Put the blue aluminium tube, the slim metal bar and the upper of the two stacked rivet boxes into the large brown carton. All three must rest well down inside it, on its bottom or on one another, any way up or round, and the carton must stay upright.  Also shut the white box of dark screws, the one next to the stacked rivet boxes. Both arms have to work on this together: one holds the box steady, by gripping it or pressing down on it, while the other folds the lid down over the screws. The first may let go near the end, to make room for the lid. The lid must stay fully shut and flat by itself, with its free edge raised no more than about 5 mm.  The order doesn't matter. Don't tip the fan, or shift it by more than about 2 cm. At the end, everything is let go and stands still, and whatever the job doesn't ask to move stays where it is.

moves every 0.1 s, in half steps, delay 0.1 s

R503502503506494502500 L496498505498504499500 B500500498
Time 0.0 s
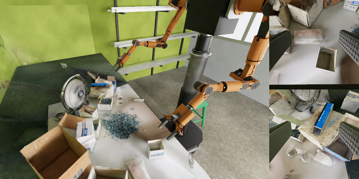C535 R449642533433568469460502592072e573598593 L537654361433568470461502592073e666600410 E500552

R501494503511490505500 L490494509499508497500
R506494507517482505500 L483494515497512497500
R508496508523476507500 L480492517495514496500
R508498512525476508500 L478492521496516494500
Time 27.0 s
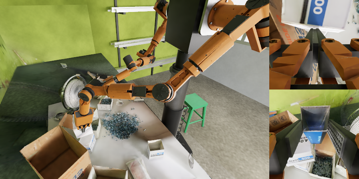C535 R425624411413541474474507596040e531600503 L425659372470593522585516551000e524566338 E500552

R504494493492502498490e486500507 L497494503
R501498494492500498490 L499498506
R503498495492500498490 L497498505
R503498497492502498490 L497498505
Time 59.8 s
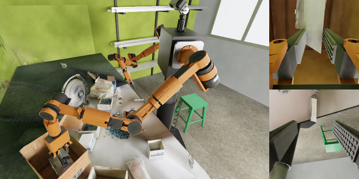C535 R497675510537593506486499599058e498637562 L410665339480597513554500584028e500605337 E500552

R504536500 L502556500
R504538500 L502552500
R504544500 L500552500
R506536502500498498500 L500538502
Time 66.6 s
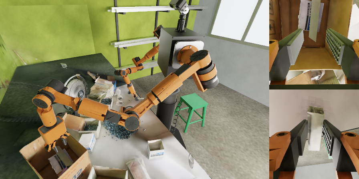C535 R506709510538592505489499599023e514648570 L410649341481597513555499584038e497598336 E500552

R496408498498516502490 L522458558500510500500
R492426495498512502490 L522486560500510502500
R492430493500512500490 L526498560502510500500
R494454496500508500490 L517500539502508500500
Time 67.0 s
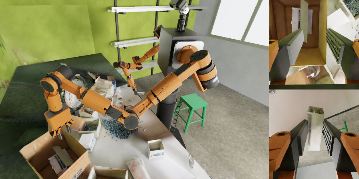C535 R505691510538593500501499600023e510646569 L415640352481597515560500580038e497599338 E500552

R483460487500510500490 L515498539500506500505
R472450478500516500490e480486466 L520496552500508500505
R466442473498518500490e475482462 L524496562500510500500
R479464482500510500490 L517500539500506500500
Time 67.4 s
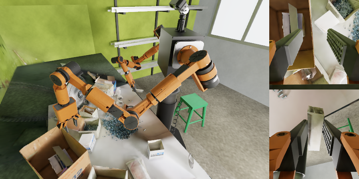C535 R501681507538593496511499599023e506643564 L419639362481597516564499577041e497603342 E500552

R473468480500510500490 L517500539500508500500
R462460469500516500490 L522496552500508500500
R454454465498518502490 L524496560500510500500
R472472478500510500490 L515500539500508500500
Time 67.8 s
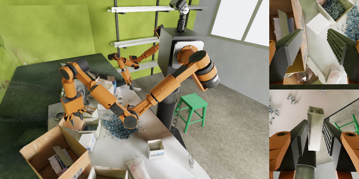C535 R494672502537593492521499598023e501639558 L423639372482597517569500573041e496606346 E500552

R472472478500512500490 L515498539502506500500
R462462469500516500490 L522496552502508500500
R455456463500518500490 L524496560500510502500
R472472476500512500490 L515498539500506502500
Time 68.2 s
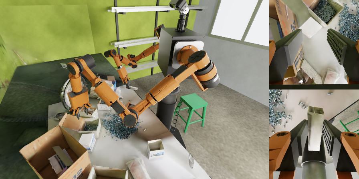C535 R487665496536593489532499595023e496634553 L427638382483597519573499569041e496608350 E500552

R470474474498512502490 L517498539500506500505
R458470465500520500490 L522498554500508500505
R451466460500522500490 L524496562500510500500
R468478474500514500490 L515498539500508500500
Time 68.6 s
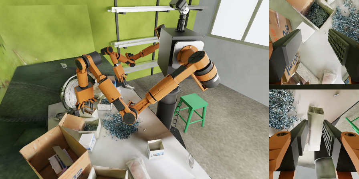C535 R479659490535593485543499590023e492628548 L431637392484597520576500565045e495611355 E500552

R468482472500516500490 L517498541500508500500
R457482461500522500490e493478463 L524496556500508500500
R451480456498524502490e493476459 L526496564502510500500
R455486455500526500490 L526496562502510500500
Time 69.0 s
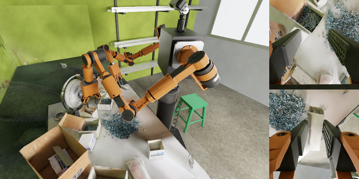C535 R470655483532593480556499583023e489623543 L435636403485597521580500560045e494612361 E500552

R455490457500526500490 L527496566500510502500
R457490459500524500490 L526496564500512502500
R459494459500524500490 L526496562500512500505
R457498457500526500490 L526494564500510500505
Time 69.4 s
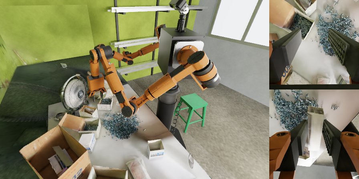C535 R461653474527593474571499571023e487618537 L441635416486596522584500554045e494613369 E500552

R459500459500524500490e502484468 L526494564502510500500
R463500461500522502490e504486468 L524496560502510500500
R469498464498520500490 L522496554500508500500
R472498472498518500490 L519496543500508500500
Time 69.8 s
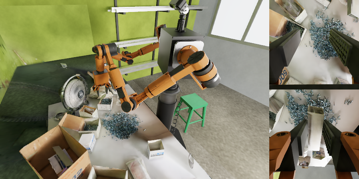C535 R453653465522593470582499557023e487614531 L446634429488596524588500548048e493613376 E500552

R477500478500514500490 L514498535500506500500
R483500483500510500490 L510500527e494492498
R485500485500508500490 L508498523500504502500e493490489
R487500489500508500490 L507498515
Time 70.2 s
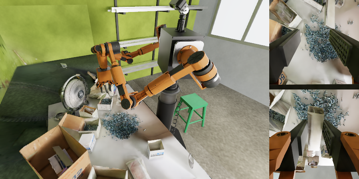C535 R448653461519593468587499549023e487612529 L449634437489596524590499544048e493612380 E500552

R491500491500506500490 L505500514
R493500491 L505500512500502500500
R492500493500504500490 L505500510e495490488
R492498493 L503500508e493488483
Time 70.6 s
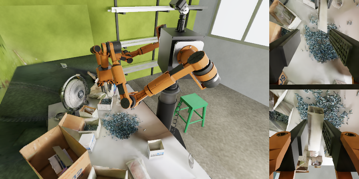C535 R446653459518593467589499545023e486610528 L451634439488596524590500543048e492612380 E500552

R494500494500504500490e505498488 L502498506500502500500
R494500494500506500490e507500486 L503498510
R496500496 L502500506
Le497494488
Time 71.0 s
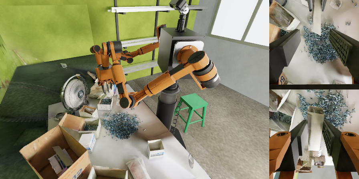C535 R445653458516593466591500542023e487610526 L451634441489596525591500542048e491610379 E500552

Le497494488
hold
hold
hold
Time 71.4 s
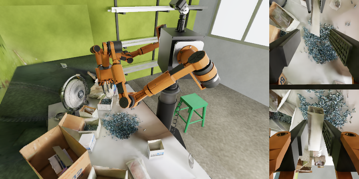C535 R444653458516593466591499542023e487610526 L451633441489596525591500542048e491610378 E500552

L500514504
L497526508
L497544514
L497552516
L499538510e507512486
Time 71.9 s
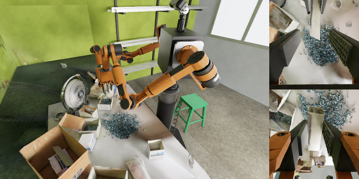C535 R444653458516593466591499542023e487610526 L451639444488596525591500542048e492612378 E500552

L497530508e503506484
L495530508
L497528508
L498524506500502500496
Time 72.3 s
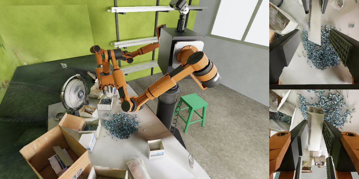C535 R444653458516593466591499542023e487610526 L450646446488596525591500542048e494615376 E500552

L498518504
L498514504
L500512504
L500510502
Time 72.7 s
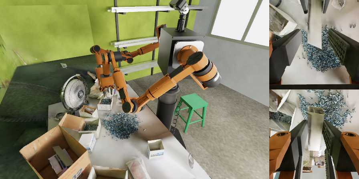C535 R444653458516593466591499542023e487610526 L450650447489596525591500541045e495616376 E500552

L498510502
L498512502e499498490
L500512502e499500490
L500506502
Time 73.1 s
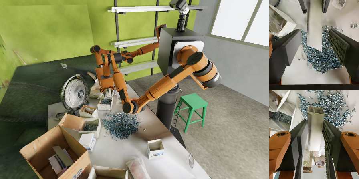C535 R444653458516593466591499542023e487610526 L449652447489596525591500541045e495617375 E500552

hold
hold
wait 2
L500500500500498500467
L500502500500500500467
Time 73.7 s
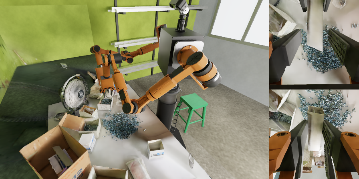C535 R444653458516593466591499542023e487610526 L449653447489596525591500541039e495617375 E500552

L500502500500500500478
L500500500500500500487
L500500500500500500487
L500500500500500500487
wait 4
R502500500500500500524
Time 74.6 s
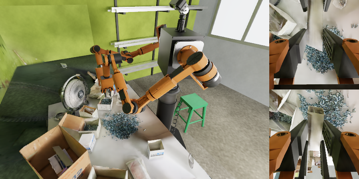C535 R444653458516593466591500542023e487610526 L449653447489596525591500542026e495617375 E500552

R500500500500500500524
R500502500500500500520
R500500500500500500505
hold
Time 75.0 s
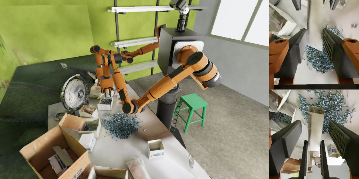C535 R444653458516593466591499542045e487609526 L449653447489596525591500542026e495617375 E500552

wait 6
R497478508 L502500494
R493456516 L505496490
R491454513503490510500 L499492480
R491462509505480520500 L494490470
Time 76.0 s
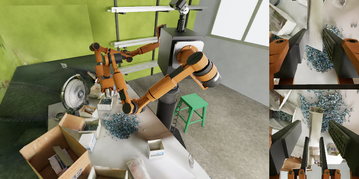C535 R444647460515593467590501543045e486607526 L450652446489596525591500541026e495617374 E500552

R496482498506478523500 L483488453
R499502492507480521500 L472488442
R501508492505484516500 L475490452
R500508494505484516500 L475490452
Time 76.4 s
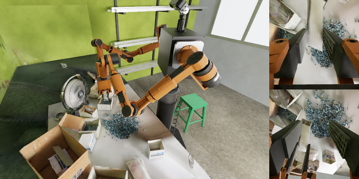C535 R443644460506596472582511556045e487607523 L446650436489596525591500541026e495615367 E500552

R501510492507482519500 L472488442
R501510492507484517500e513514489 L475490450
R501508492505484516500 L475490452
R501508490505480520500 L472488442
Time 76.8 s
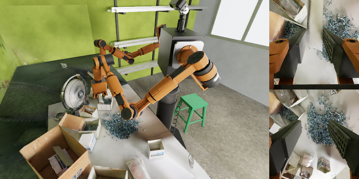C535 R442646458497597477572519567045e489610522 L441648426489596525591500541026e494612361 E500552

R501508492505484516500 L475488452
R500510494507484517500 L475490452
R499508492507480521500 L472488442
R501508492505484516500 L475488450
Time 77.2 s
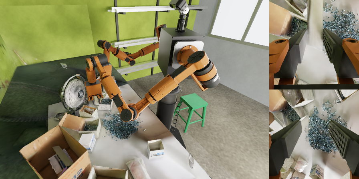C535 R442647457486597479559525577045e492613522 L435645415489596525591500541026e494609355 E500552

R500508494505484516500 L475490452
R499510492507482521500 L472488444
R499510492505486516500 L475488452
R501510490505484516500 L475490452500496500490
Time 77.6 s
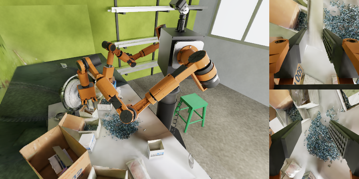C535 R442649455476595481545529584045e493617523 L430643404489596524591500541026e494604349 E500552

R499510490507480519500 L472492442
R501510492505484516500 L475494452500496500490
R501512490505484516500 L475496452500492502490
R501516484507480521500 L472498442498492502490
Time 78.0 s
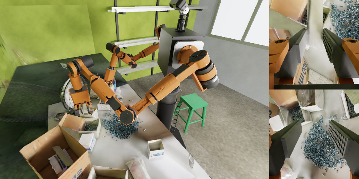C535 R442650452467592480530530590045e495621524 L425642393488596524590500544026e494601345 E500552

R501512486505484516500e518522501 L477498450498492502490
R501514486505484516500e518524501 L475500452500490502490
R501518482507480519500 L472504442498486502490
R501516484505484516500 L478504448498488502490
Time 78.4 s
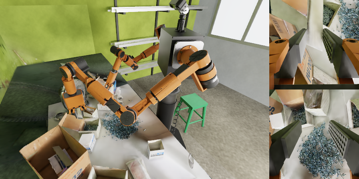C535 R442653449457588479513529595045e498625526 L419642383486596522587501550026e494599341 E500552

R499516482505484518500 L477506450498486504490e504504494
R500520478507480521500 L472508442498482504490e504504494
R501518484505484514500 L479506456498488502490
R501516484505484516496 L479506456498488502490
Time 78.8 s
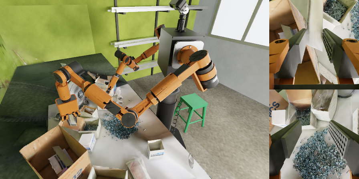C535 R442657445449582476497526596045e500630528 L414643372481596519581504559026e495598339 E500552

R502520478506480522500 L474508444498484502490
R501518484505484516500e517522509 L479506456498488502490
R501516484505484514500e517522511 L479504454498488504490
R502520478507480521500 L474506442498484504490
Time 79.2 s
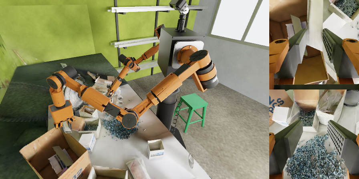C535 R442660441442576472481521596041e502633531 L409644362478596516575506566026e496597337 E500552

R501518484505486516500 L481506457500488502490
R501516484505484516500 L479504456500486502490
R502518478507480521500 L474506444498484502490
R501518486505486514500 L479504456498488502490
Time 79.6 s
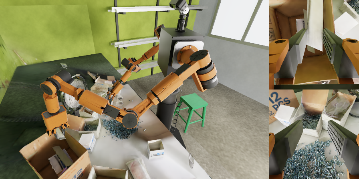C535 R442663437436569466466513593041e504637535 L404646351475596512567508573026e496595335 E500552

R501514488503488512495e519520511 L483504463498490502490
R499512486503486514495e523524510 L483506463498490502490
R503514488503488510500 L484504467498490502490
R501512492503490508500 L488502475500492502490
